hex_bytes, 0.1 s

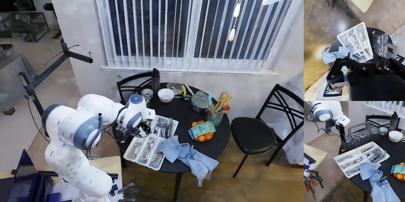R -59 1038 851, 5 98 22, -67 -12 73, 87. Camera 1399, 0 68 73, 100 0 0

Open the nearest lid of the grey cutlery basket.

83095991A8007B0773000
